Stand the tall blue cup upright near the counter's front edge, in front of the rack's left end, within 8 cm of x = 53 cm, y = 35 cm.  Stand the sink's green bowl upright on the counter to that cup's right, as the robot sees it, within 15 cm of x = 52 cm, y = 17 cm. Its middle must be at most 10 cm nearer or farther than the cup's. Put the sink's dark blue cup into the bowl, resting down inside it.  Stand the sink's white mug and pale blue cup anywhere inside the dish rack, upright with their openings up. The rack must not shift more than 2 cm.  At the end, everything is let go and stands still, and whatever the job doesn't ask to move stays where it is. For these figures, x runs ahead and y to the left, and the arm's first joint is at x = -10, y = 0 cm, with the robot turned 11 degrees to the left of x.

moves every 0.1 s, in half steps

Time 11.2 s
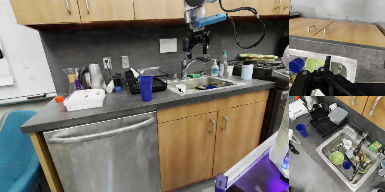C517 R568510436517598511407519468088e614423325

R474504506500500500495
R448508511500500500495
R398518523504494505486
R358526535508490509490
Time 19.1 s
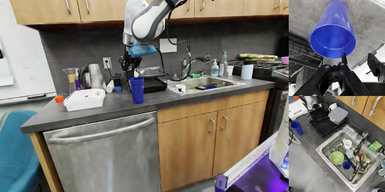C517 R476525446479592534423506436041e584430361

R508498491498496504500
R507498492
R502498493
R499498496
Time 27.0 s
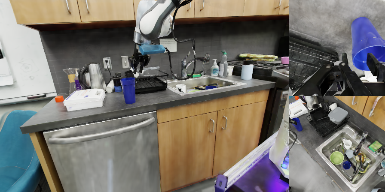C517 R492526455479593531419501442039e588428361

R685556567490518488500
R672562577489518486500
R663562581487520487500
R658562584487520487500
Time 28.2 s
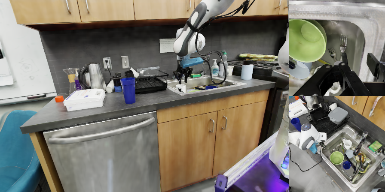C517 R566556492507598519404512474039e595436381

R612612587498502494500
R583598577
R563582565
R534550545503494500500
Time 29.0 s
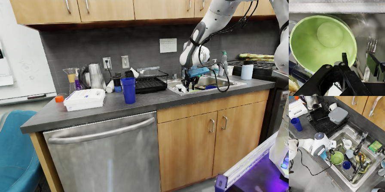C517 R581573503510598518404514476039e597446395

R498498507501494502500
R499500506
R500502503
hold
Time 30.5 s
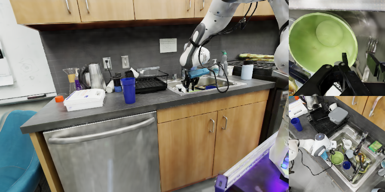C517 R581574504509598518404513474039e597447396

R499570508
R499568508
R500562510
R500538510
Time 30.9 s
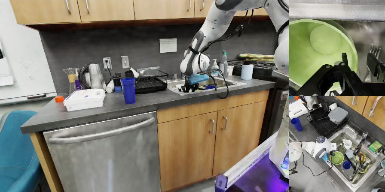C517 R581585503508598518405513473039e596453400

R502518512
R502500512500502497460
R502490509500502497460
R502490506500502497463
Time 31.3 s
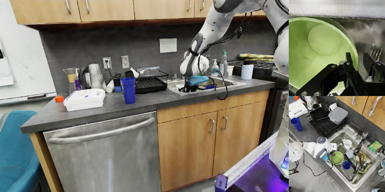C517 R580587505508598519405513473022e595454401

R504492502500502497473
R504494499500502497483
R504496499500502497492
R500476497500502497493
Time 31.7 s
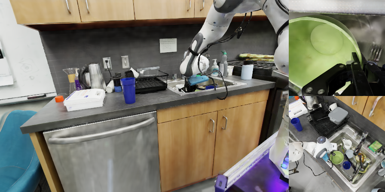C517 R580586505508598519405513473007e595454401

R497456497499502496493
R480420498
R463390496
R432354493
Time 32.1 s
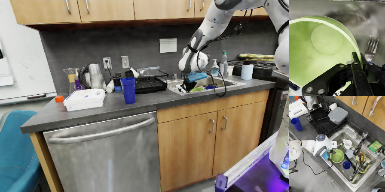C517 R577578507508598520405513472006e595451399

R407334487
R392324471
R389326458496504498493
R414338425496506498493
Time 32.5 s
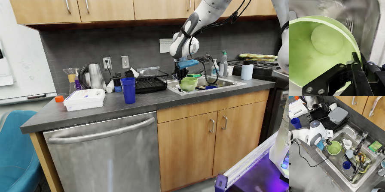C517 R561555505508598520405513471006e592443389

R440350397496506498493
R450384365497506497493
R450412340497506497493
R424454333497506497493
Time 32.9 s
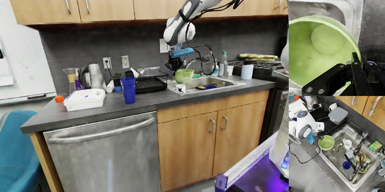C517 R548539491506598519405511471006e592434377

R401482336498506494493
R380504358499506493493
R368518378501506492493
R367524409502506493493
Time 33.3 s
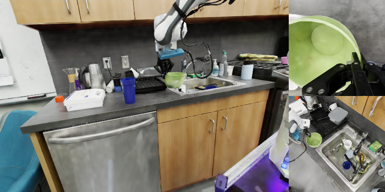C517 R530539472505598518405510471006e590431369

R370526435502506493493
R396526471502506493493
R418522500504506492493
R456512515504506492493
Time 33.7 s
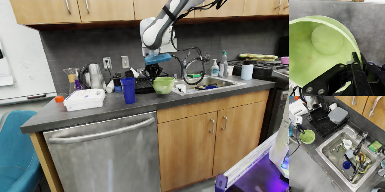C517 R509545462505598518405510471006e583434371

R482502519502506490493
R500494516502504490493
R506488513504504492493
R508486509504504492493
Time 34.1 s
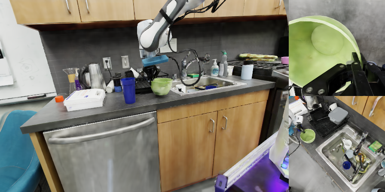C517 R507546463506598517405511472006e581436373

R508488507504504492493
R507490505502504493493
R501494502
hold
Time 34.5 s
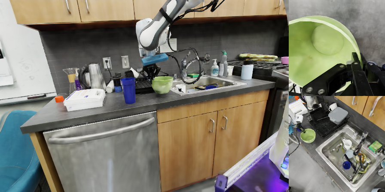C517 R508544464509598519405514474006e581436373

hold
R499504498
hold
hold
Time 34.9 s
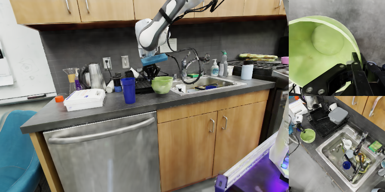C517 R508545464510598518405514474006e581436373

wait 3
R503520500
R506540498503500500493
R506554498
R503560497
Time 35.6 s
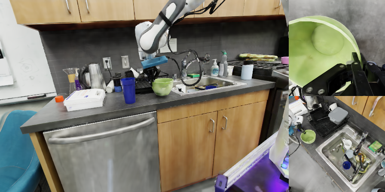C517 R509549464511598518405516474006e580437374

R502546499
R500526500
R501508502504498505527
R501498502504500505527
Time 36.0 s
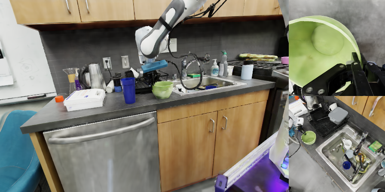C517 R508553463511598518405516474011e579438376

R501498502503500503527
R503498500503500503517
R500472503503500503508
R495446504
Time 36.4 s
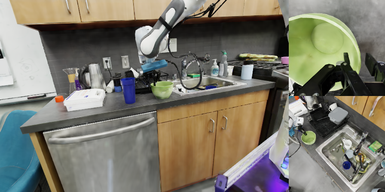C517 R508552464511598519405515474034e579438376

R487424518
R481412531
R501428546
R522452556495496504500
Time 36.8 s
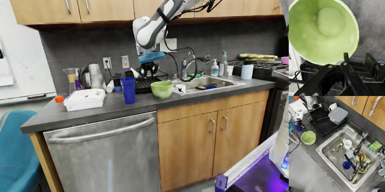C517 R506540470511597522404516476034e580437375

R574480566491496505500
R616498573489496506500
R647508571489496509505
R662508564490496510506
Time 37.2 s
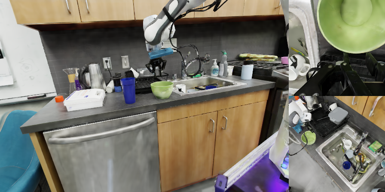C517 R523538483511598519404515476037e584437378

R665510552493496513505
R666510543494494515500
R664512535494494515500
R664514532494494515500
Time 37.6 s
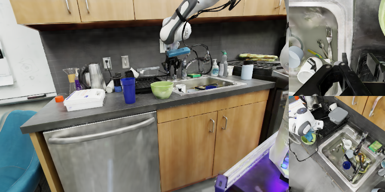C517 R549539493508599515404511475039e592436380

R664518532495496517500
R664522535497496515500
R664528537497496515500
R661534540497496515500
